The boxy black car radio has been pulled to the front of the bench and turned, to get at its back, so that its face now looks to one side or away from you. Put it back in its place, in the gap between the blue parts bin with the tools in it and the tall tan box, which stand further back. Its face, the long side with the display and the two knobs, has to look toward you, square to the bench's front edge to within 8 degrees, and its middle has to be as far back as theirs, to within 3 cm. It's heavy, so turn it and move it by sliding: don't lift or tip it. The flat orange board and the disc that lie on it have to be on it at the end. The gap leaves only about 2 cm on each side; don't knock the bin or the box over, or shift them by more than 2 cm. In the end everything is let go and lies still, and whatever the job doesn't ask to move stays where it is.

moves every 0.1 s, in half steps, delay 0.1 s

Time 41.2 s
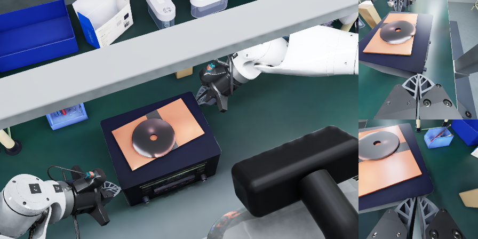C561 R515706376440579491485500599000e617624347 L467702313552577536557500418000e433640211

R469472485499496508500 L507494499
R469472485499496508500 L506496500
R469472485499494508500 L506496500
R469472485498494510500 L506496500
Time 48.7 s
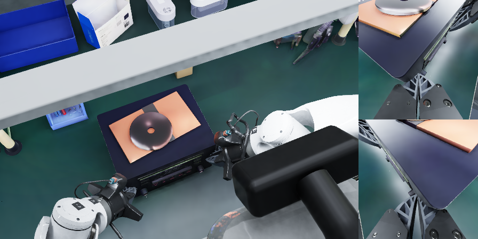C561 R522719340438578511522504597000e632632335 L473718319535577553586497448000e452658205

R479470554507502503500 L478482532504498506500
R478470552509502504500 L476482531504498506500
R481472551509502504500 L477484529
R480472548507502505500 L476484531
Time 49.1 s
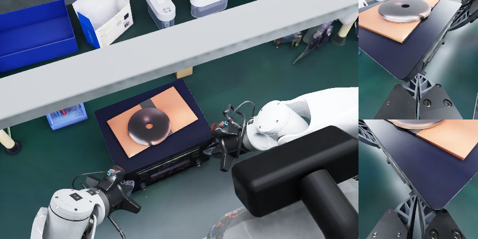C561 R520717345438578511522503598000e630631336 L472715323535577554586497449000e450659208

R480470548507502505500 L474484530
R483474541509502504500 L477488523
R485476537507502503500 L478490521
R485476537507502503500 L476490522
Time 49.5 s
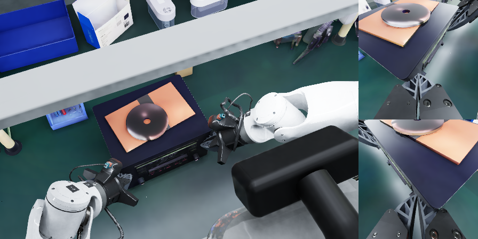C561 R519715349438578511522503598000e629631337 L471714326535577554586497448000e448660211

R484474539507502505500 L474486526
R483474536507502505500 L474488526
R485478535507504503500 L475490524
R485478535507504503500 L475488524
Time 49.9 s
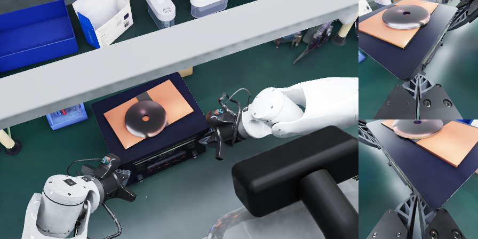C561 R518714351438578511522503598000e629631338 L470712328535577553586497448000e447660214

R486478533507502503500 L476490522
R488478534507502503500 L476490520
R489480532507502503500 L477490519
R489480532507504505500 L477490519
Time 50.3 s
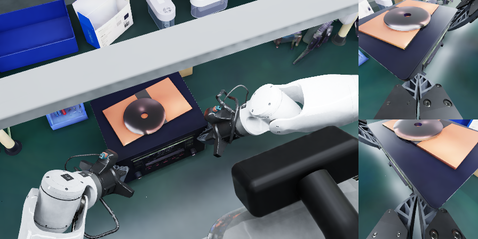C561 R516712353438578511522503598000e628630339 L468711330535577553586497448000e446661216

R490480530507504505500 L479492519e484492513
R490480530507504503500 L479492519e482492512
R490480530506502502500 L477492519504498506500
R490482528506502502500 L479492515505498504500
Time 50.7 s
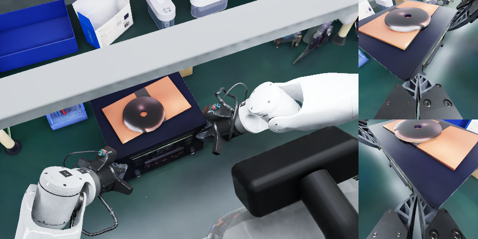C561 R516712354438577512522503597000e627630339 L468711332535577553586497448000e444660217

R490482528507502503500 L479492515
R490482528507502503500 L478492517
R490480530507504503500 L477490519502498505500
R490480530507504503500 L477490519502498505500
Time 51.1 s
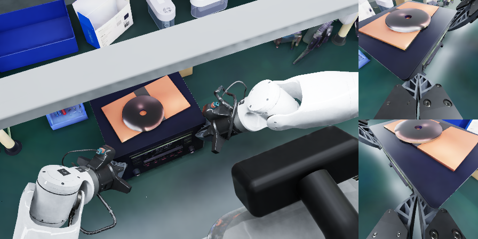C561 R515711354438578512522503597000e627630340 L467710333535577553585497448000e443660218

R490482530507502503500 L477490519504498506500
R490482530507502503500 L477490519504498506500
R491482531507504503500 L479492519505498504500
R492482529507504503500 L480492516505498504500
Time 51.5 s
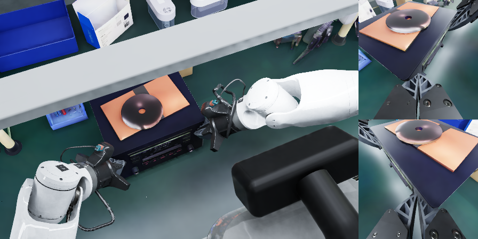C561 R514710355438577512522503597000e626630340 L466709334535577553585497448000e442659219

R493484527506502502500 L481494514505498504500e487490505
R493484527506502502500 L481494514504496506500e487490505
R493484527507502503500 L482494512504498506500
R494484526507504503500 L482494512504498506500
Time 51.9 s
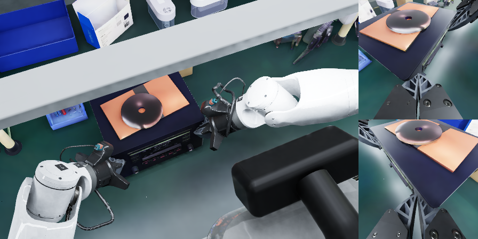C561 R514710356438578512522503597000e626630340 L466709334536577553585497448000e441658220

R494484526507504503500 L482494512503498503500
R494484526507502503500 L482494512
R494484526507502503500 L482494512502498505500
R494484526507502503500 L482494512504496506500
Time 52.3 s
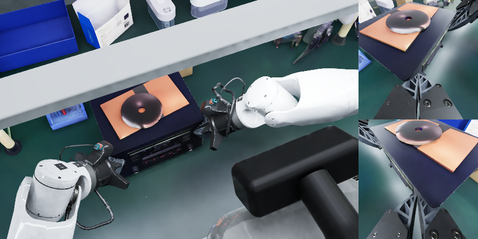C561 R514710356438578512522503597000e626630340 L466709334536577553585496447000e441658220

R494484526507504503500 L482494512504496506500
R494486526507504503500 L483494510505498504500
R494486526507502503500 L483494510505498504500
R494486524506502502500 L483496510503498503500
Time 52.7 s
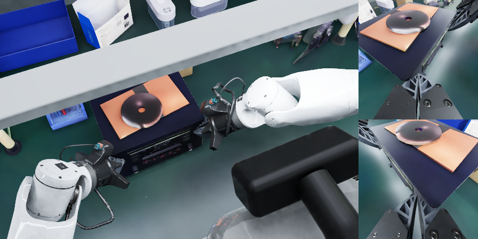C561 R514710356438578512523503597000e626630340 L466709334536577553585497447000e441658220

R494486524506502502500 L483496510502496505500
R494486524507502503500 L483496510502496505500
R494484524507502503500 L483496510504498506500
R494484524507504503500 L483496510
